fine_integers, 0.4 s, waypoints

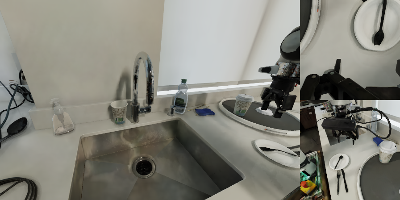R 356 -133 152, -8 7 -99, -78 61 10, 87. Camera 122 550 395, 84 -36 -40, -37 -93 5
35621,-13316,15161,13607,-27861,-1483,8727

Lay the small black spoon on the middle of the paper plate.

35757,-13263,15098,13301,-27956,-1498,8755
